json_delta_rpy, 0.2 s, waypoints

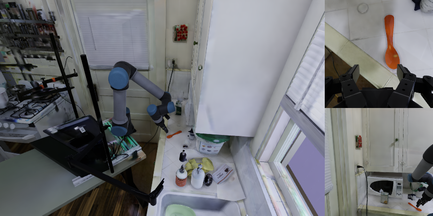R 230 -259 86, 42 2 -91, -11 -99 -8, 65. Camera -435 -1085 1055, 50 64 -58, 79 -62 0

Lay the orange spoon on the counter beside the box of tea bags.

{"arm": {"position": {"x": -1.8, "y": -32.4, "z": 11.6}, "rotation": {"roll": -4.9, "pitch": -4.9, "yaw": 3.2}}}
